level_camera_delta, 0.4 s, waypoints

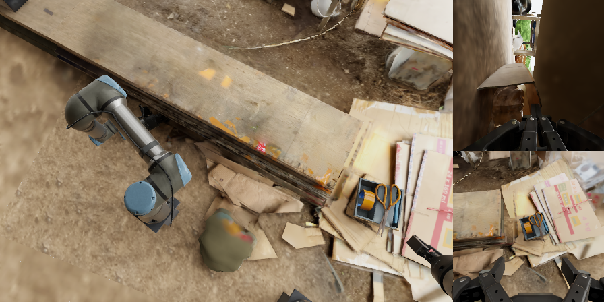R 550 828 -6, 27 87 40, 82 1 -58, 88. L -284 1454 711, 90 -13 41, -12 -99 -6, 1. Camera 1545, 0 95 31, 100 0 0

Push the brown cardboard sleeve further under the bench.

L505502502500500500499
